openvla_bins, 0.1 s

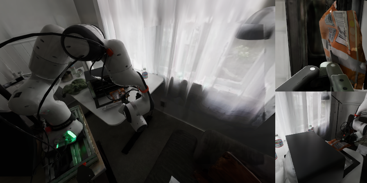R -131 39 853, -46 -50 73, 8 80 60, 24. Camera 657, -7 -78 -62

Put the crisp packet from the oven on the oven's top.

122 113 123 130 127 128 68
